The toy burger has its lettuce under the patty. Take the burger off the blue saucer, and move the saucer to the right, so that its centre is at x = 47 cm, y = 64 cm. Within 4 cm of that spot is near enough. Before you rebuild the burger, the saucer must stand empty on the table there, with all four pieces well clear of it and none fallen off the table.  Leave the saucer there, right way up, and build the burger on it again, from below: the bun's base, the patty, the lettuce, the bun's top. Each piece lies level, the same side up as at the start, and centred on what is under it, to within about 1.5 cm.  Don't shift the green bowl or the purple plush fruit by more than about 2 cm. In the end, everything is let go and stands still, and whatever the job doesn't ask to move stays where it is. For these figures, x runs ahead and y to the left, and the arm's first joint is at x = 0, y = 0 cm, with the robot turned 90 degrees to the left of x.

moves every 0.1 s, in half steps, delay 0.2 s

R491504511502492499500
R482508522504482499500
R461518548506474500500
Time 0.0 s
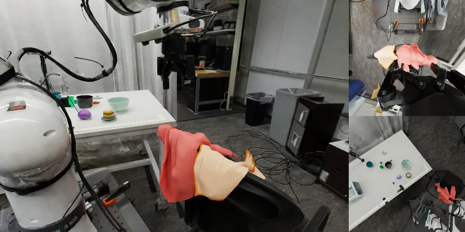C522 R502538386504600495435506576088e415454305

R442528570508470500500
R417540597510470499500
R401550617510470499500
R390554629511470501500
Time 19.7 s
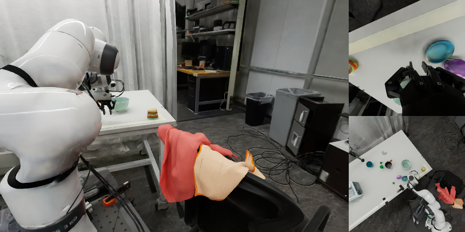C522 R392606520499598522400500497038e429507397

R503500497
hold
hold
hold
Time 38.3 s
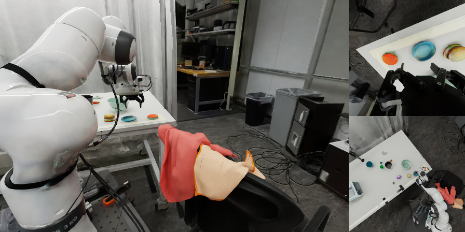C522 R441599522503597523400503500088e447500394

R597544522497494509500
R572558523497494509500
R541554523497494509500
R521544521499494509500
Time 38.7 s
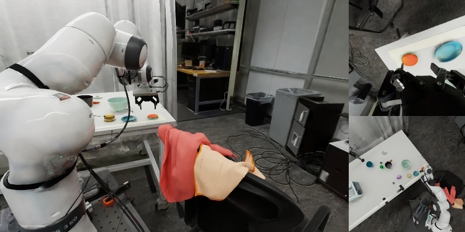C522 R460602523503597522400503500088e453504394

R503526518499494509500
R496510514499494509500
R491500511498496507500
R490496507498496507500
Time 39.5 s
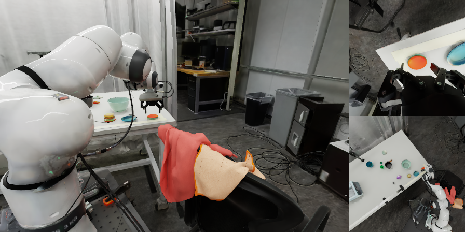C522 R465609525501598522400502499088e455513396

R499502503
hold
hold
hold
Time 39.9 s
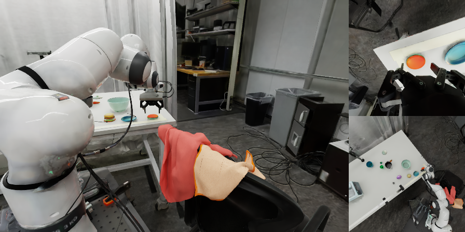C522 R464609526499598521400499497088e455514397

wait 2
R500510500
R499522503
R500534506
R499542511
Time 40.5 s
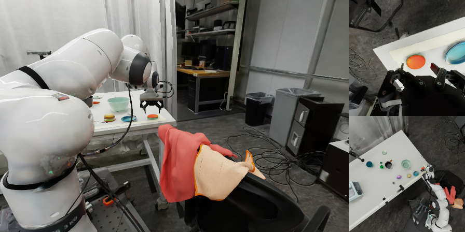C522 R464609526498598521400499497088e455516397

R500538513
R498530513
R499516511
R499506511
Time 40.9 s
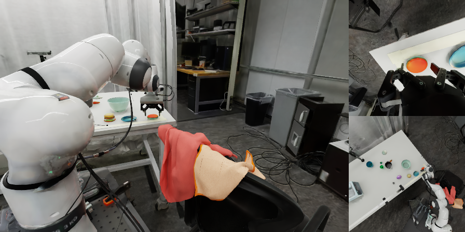C522 R465614526498598520400498497088e455519398

R500500508
R500498506
R499500504
hold
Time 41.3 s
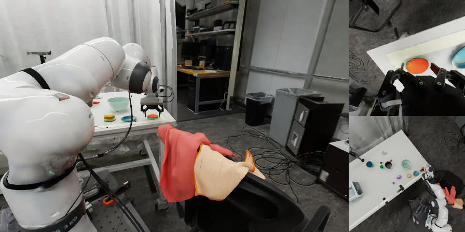C522 R464616527498598521400498497088e455522398

R501502502501500497460
R501502502501500497460
R504502501501500497460
R504500501501500497460
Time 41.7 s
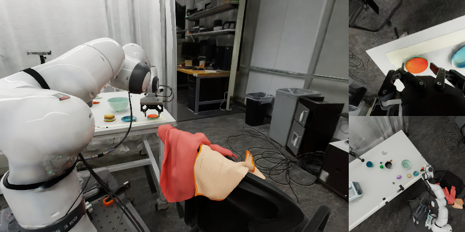C522 R464616527498598521400498497074e454522398

R504502499501500497460
R504502499499500498460
R504488499499500498460
R504472499
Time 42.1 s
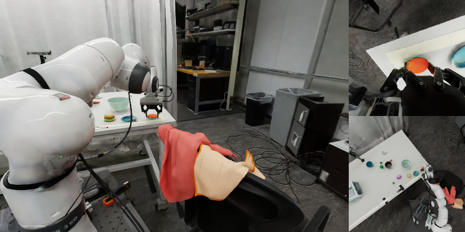C522 R464616528498598521400499497071e454522398

R481442493
R458414488
R407420471
R360440449
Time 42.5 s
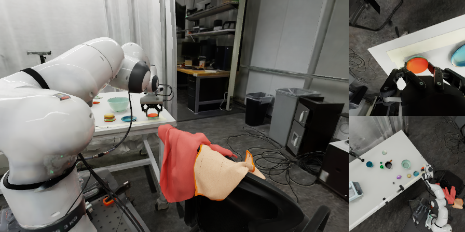C522 R463612529499597523400500496071e453519398

R339466435
R337484429
R370492432
R401494437
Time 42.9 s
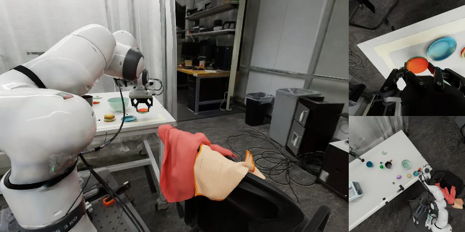C522 R441605526497597522400498495071e448510397

R438496448
R462496458499504496490
R483494467
R496492474
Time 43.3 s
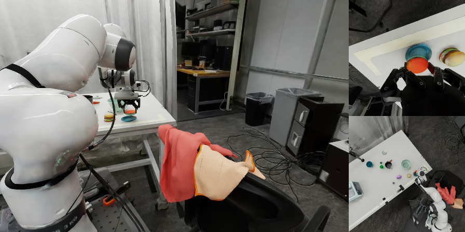C522 R427606521497598521400497496071e443504396

R501488477
R500486481
R498490480
R496496480
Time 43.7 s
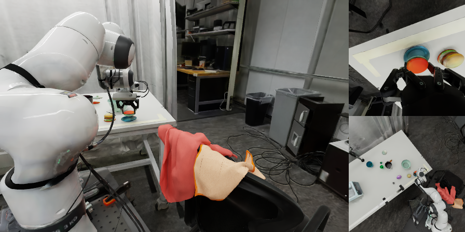C522 R427606520498598521400498497071e442502395

R497504484
R497508490
R499508498
R499506503
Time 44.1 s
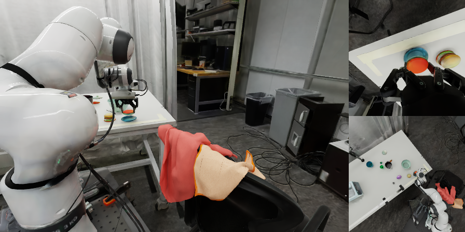C522 R427605518499598521400500497071e442499394

R497502505
R495500506
R495500506
R497500505
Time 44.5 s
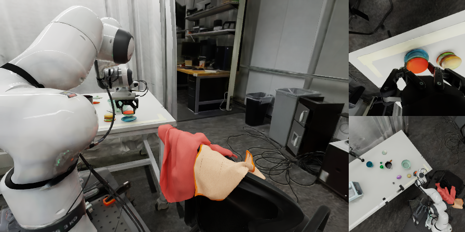C522 R427605517499598521400500497071e443499394

R500502506
R500502506
R500502506
R500502506
R500502506
R500502506
R499502504
R499502504
hold
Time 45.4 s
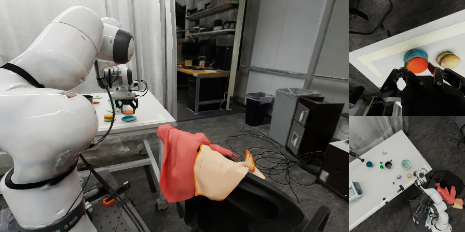C522 R427605518499598521400499497071e443499394

hold
hold
hold
hold
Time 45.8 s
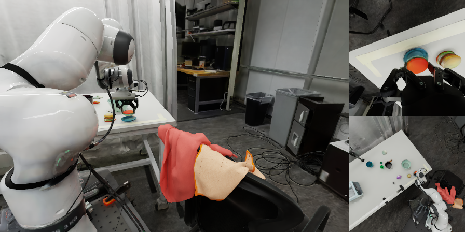C522 R427605518498598521400499498071e443499394

hold
R499510498
R499522498
R498534501
R499540503
R497534505
R498526507
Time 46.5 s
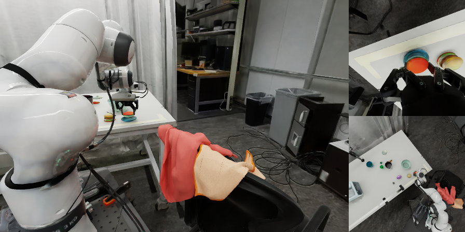C522 R427608517498598520400499497071e443501395

R497514509
R499506509
R499500509
R498498507
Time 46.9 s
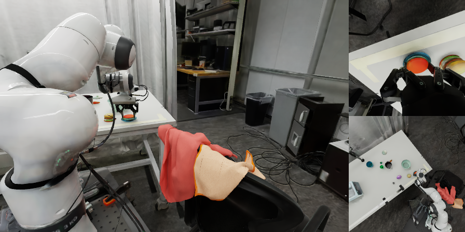C522 R427612517498598519400499497071e443503396

R498500507
R498500507
R499502504
hold
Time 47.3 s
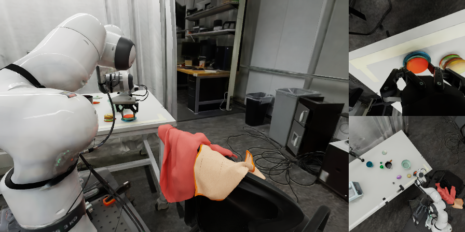C522 R426612518498598520400498497071e443503396

hold
hold
R502504499
R500506500
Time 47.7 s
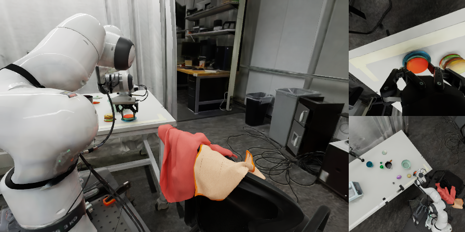C522 R426612518499598521400499497071e442504396

R500506500500500500518
R497506499500500500518
R498504501500500500518
R500502500500500500511
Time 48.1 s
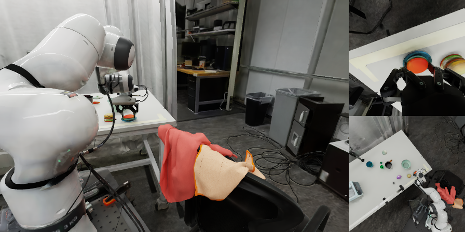C522 R427613518499598521400499497074e442504396

R501486496
R500472494
R489440487
R476410478
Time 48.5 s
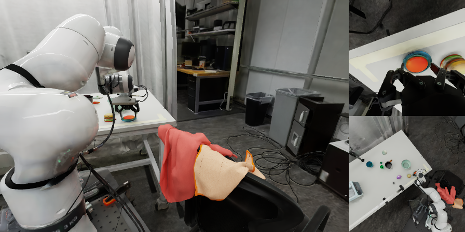C522 R426613519499598521400499497088e442504396

R428412477
R384426470
R358460467492504500500
R354486470492504500500
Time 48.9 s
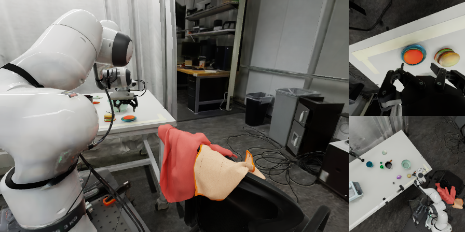C522 R422603521499597524400500495088e440500395

R382508478494506500500
R415520489496506499500
R453526498496506499500
R477528501496506499500
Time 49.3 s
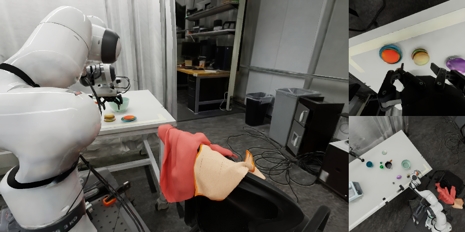C522 R399600518498597523400499494088e431499394

R494520502495506497500
R503510501497506497500
R506502498497506497500
R505498496497506499500
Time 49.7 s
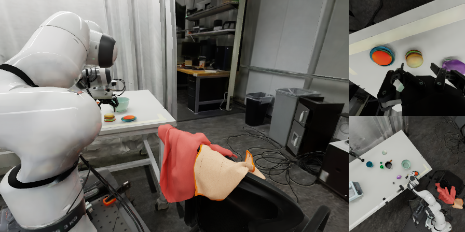C522 R393604518497597523400499495088e428502395

R505498494496506499500
R505500494496504499500
R503500495
R501500496
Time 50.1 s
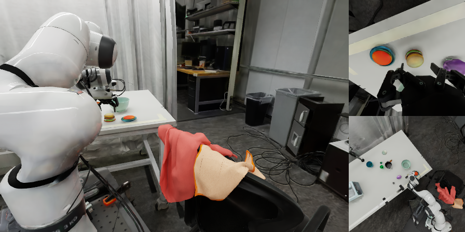C522 R394604518498598522400499496088e428503396

hold
hold
hold
hold
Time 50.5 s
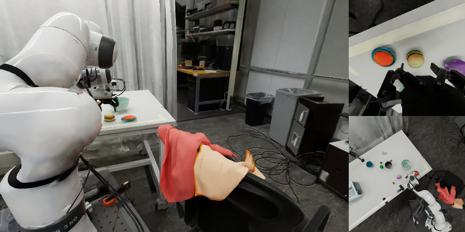C522 R394604518499598521400500497088e428503396

hold
hold
hold
hold
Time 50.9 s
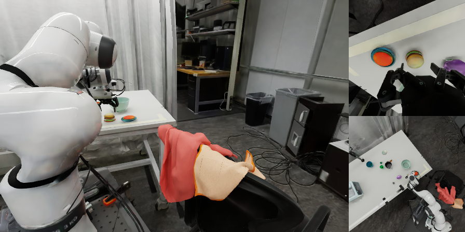C522 R394604518499598521400499497088e428503396

hold
R503510501
R503520501
R503536503
R503546503
R502546506
R501542510
R500530513
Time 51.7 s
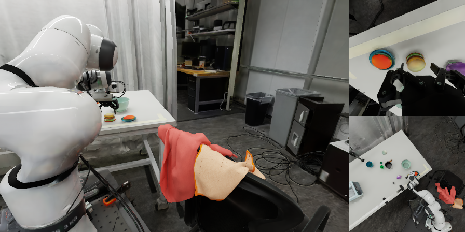C522 R394610517499598519400500497088e428506397

R500520513
R500510513
R500504513
R499500511
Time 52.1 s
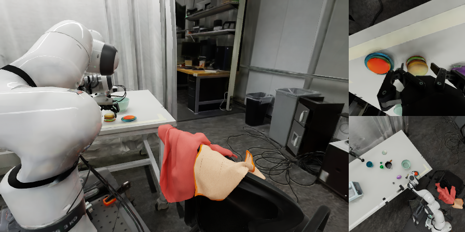C522 R394614517499598519400499497088e428508397

R499498511
R499500509
R499500509
R500502506504500499460
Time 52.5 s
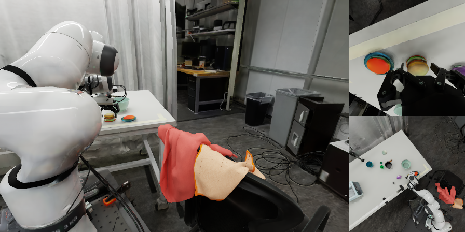C522 R394614517499598519400499497088e428509398

R501502504504500499460
R503502501501500497460
R502500499501500497460
R501500496499500498460
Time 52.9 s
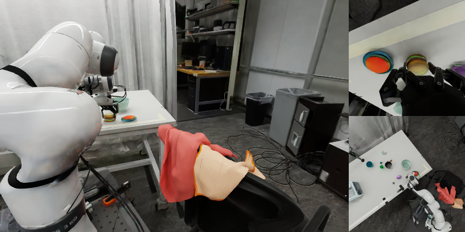C522 R394614519498598521400499497068e428509398

R501500496499500498460
R501488496500502500460
R501476496
R515446495
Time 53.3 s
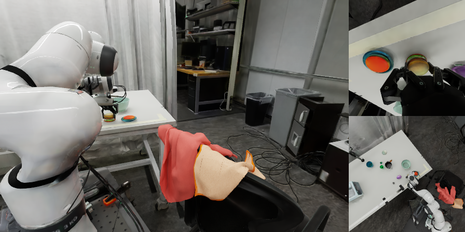C522 R394614519499598522400499497068e428509398

R530418495
R577422491
R620440481
R642466472492498500490
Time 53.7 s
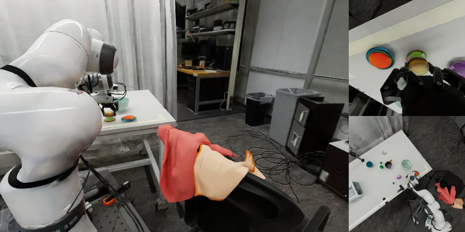C522 R396609521499597524400500498068e429507397

R643486468492496502490
R613496467493494504490
R580500469494494506490
R544500472494492508490
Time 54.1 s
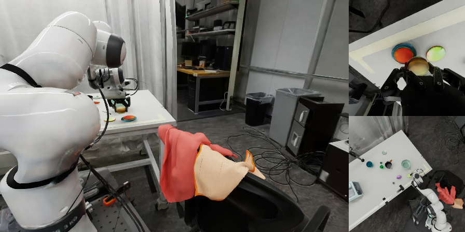C522 R418604522503597524400503500068e436502396

R519500475496492508490
R500496479497494509490
R490492480497494509490
R486490481499494509490
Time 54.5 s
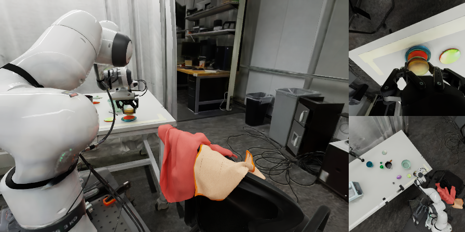C522 R428606520503597522400503500068e441501395

R486488483499494509490
R488488483498494507490
R490488482496494508490
R493488483498496507490
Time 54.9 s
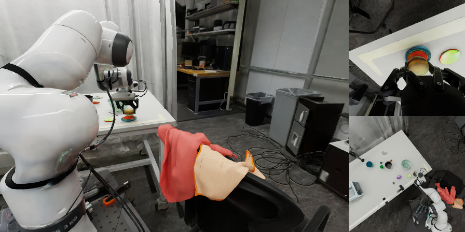C522 R428606520502597522400503499068e441501395

R498490488
R500494492
R499498496
hold
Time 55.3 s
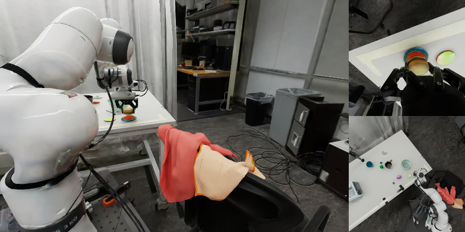C522 R427604518499598521400499497068e442499394

R499504503
R499504504
R501502504
R502502506
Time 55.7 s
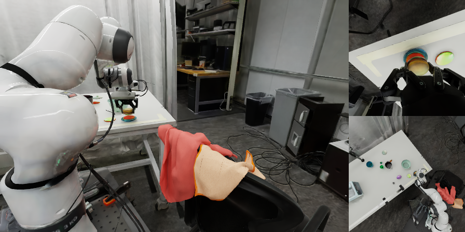C522 R426605517498598521400499497068e442498394

R501502504
R501502504
R501502504
R501502504
R501502504
R501502504
R501502504
R501502504
R501502504
R501502504
R499502504
R499500504
R499500504
R499500504
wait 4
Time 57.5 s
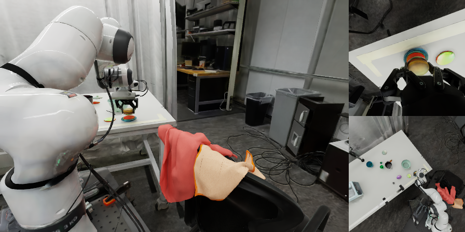C522 R427605518498598522400499497068e442499394

R498508501
R499518503
R501522504
R502524506
